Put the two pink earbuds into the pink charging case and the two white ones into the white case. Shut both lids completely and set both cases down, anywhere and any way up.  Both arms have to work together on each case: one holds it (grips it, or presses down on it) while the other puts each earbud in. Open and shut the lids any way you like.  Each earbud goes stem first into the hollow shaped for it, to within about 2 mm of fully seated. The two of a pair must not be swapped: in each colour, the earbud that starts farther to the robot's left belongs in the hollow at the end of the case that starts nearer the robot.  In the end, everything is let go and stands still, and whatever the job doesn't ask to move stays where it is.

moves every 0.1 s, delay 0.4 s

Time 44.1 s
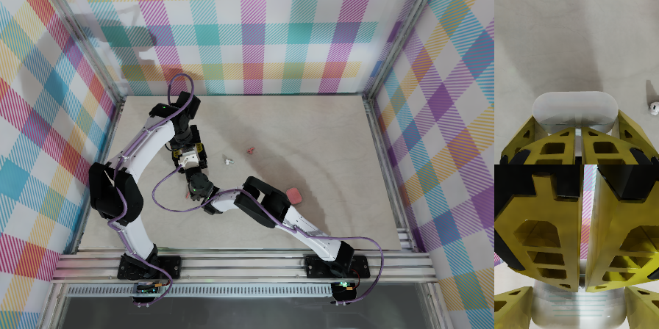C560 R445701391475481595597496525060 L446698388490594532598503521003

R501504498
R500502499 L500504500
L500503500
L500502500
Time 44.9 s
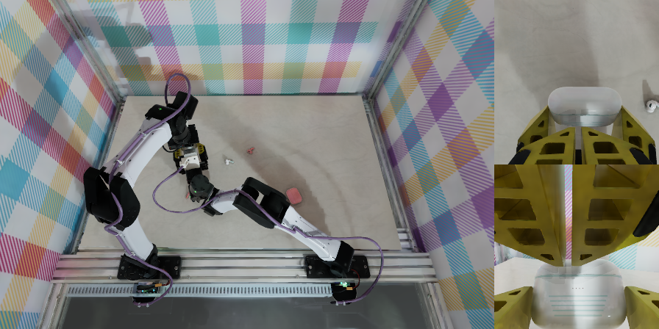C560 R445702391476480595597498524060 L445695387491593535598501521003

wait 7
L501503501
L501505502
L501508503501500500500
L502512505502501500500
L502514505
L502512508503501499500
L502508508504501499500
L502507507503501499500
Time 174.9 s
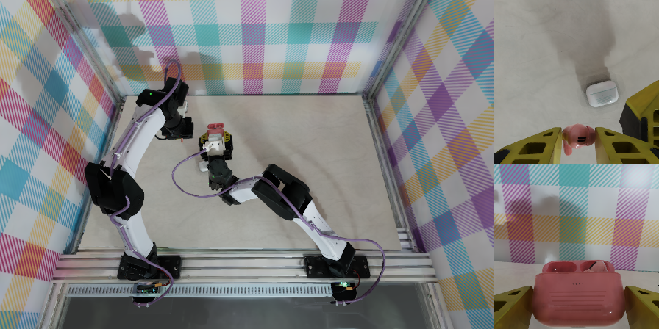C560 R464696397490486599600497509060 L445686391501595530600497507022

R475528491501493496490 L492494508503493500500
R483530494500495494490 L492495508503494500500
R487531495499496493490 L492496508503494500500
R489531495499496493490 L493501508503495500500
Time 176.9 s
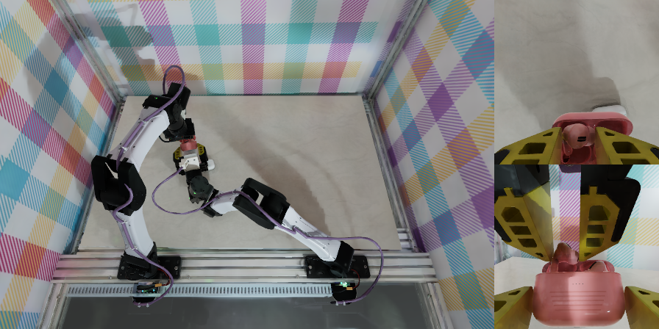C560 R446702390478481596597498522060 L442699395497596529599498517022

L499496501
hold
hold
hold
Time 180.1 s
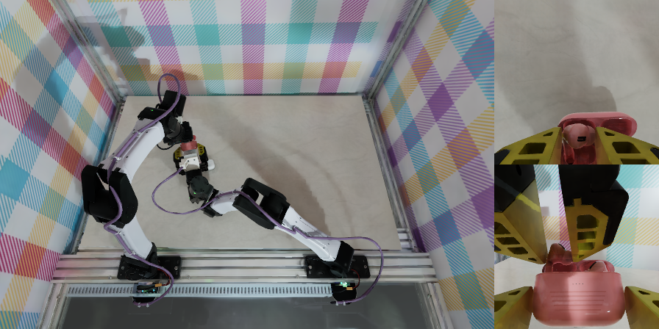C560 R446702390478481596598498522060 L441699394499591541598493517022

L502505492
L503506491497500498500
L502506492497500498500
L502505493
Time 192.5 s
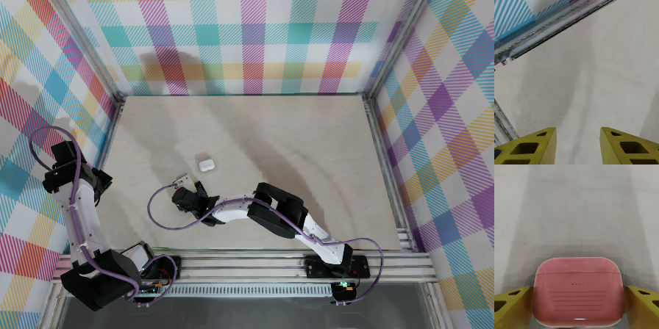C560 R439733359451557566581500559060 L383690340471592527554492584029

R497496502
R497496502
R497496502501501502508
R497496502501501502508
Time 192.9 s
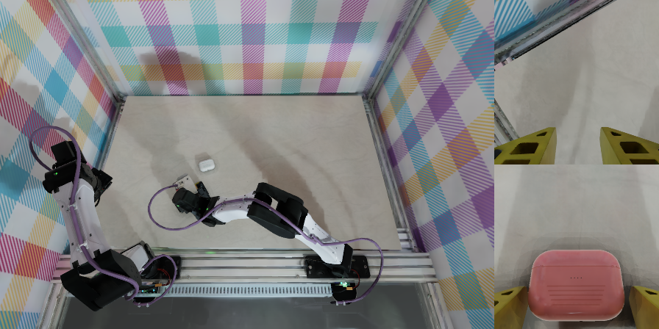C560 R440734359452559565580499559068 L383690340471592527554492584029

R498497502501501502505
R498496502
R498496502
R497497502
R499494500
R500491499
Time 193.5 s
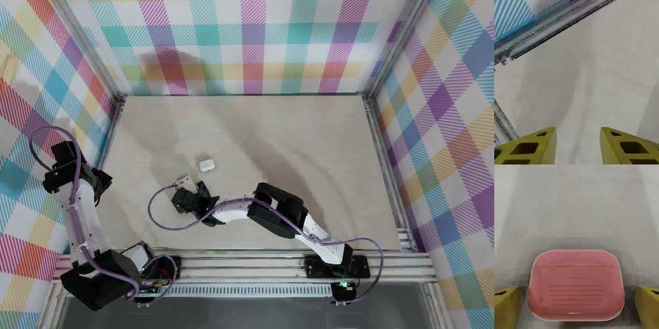C560 R440734359452559565580499559076 L383690340471592527554492584029

R503483495
R507475491
R510464490
R513456490
R512458495
R512466498
R512480500499503497500
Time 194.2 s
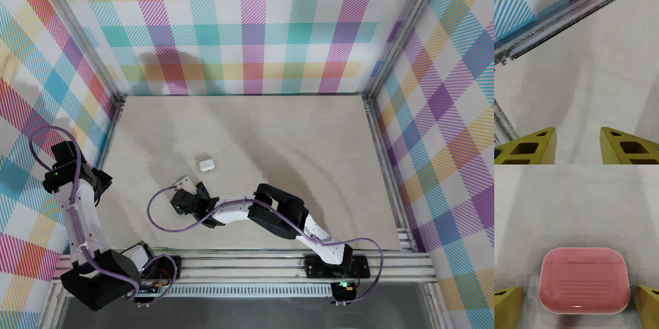C560 R440731356451559565579499561076 L383690340471592527554492584029

R511487500499502496500
R508488501499502498500
R504484502
R502481503501502502500
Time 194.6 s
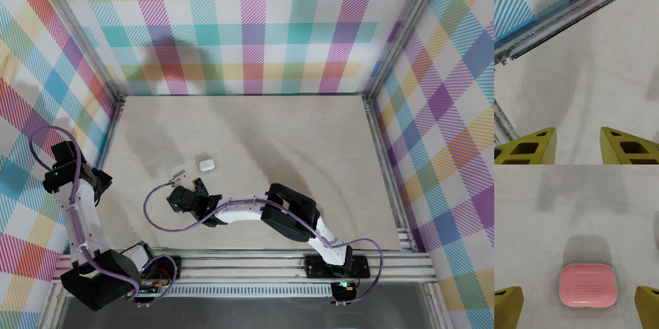C560 R440720354450557565579501561076 L383690340471592527554492584029

R501480503501502503500
R501480503501502503500
R500480503501502503500
R500481503501502503500
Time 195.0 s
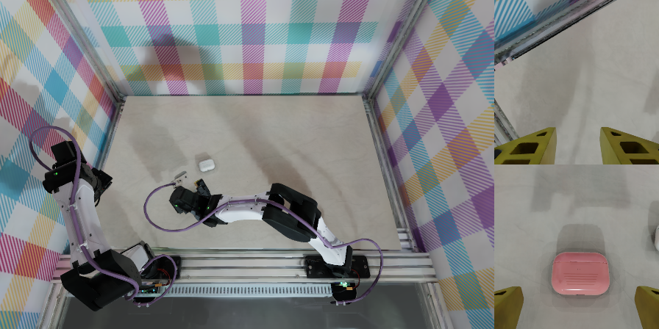C560 R442722354452560564579498561076 L383690340471592527554492584029

R500487503501502502500
R501496502
R502504501
R502506500
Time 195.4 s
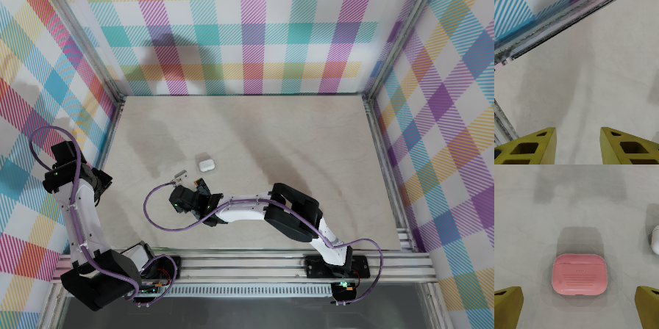C560 R442717354452559565580499560076 L383690340471592527554492584029

R501505500
R500505500
R500505500
R500504500
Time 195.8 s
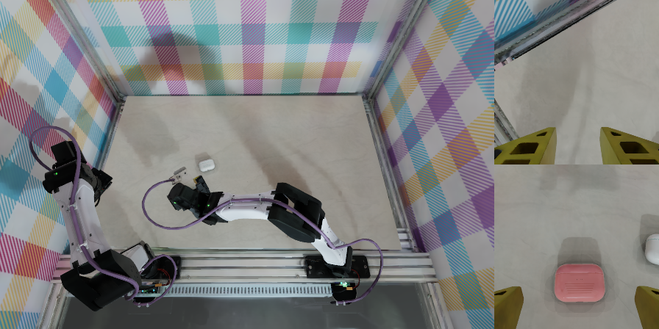C560 R442715354452558566581500559076 L383690340471592527554492584029

R500504500
R500504500
R500504500
R500504500
R500504500
R500504500
R500504500
R500504500
R500504500
R500504500
R500504500
R500503500
R500503500
R500503500
R500503500
R500503500
R500503500
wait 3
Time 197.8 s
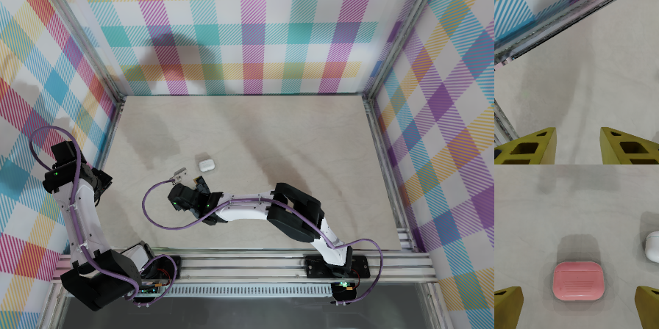C560 R442716354452558566581499559076 L383690340471592527554492584029

done
